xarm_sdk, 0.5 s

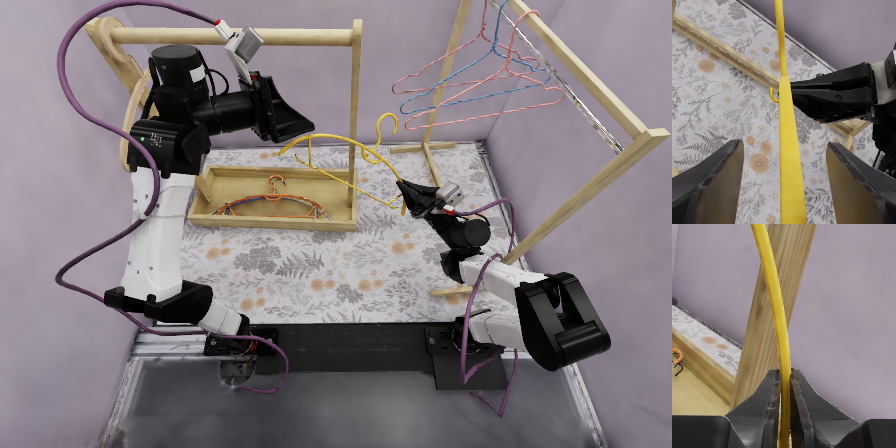R 325 -129 293, 64 65 41, 61 -75 24, 5. L 302 91 505, 46 -88 -14, -80 -48 37, 41. Camera -128 24 850, 52 2 -86, 0 -100 -2
right.set_servo_cartesian([324.5, -129.4, 292.5, 30.5, -61.3, -168.3])
right.set_gripper_position(50)
left.set_servo_cartesian([302.4, 91.0, 504.7, 111.2, -66.5, 7.9])
left.set_gripper_position(378)

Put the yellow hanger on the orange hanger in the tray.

right.set_servo_cartesian([337.9, -52.8, 257.0, 59.1, -66.8, -187.5])
right.set_gripper_position(0)
left.set_servo_cartesian([301.1, 144.0, 454.8, 125.5, -68.1, 6.6])
left.set_gripper_position(383)
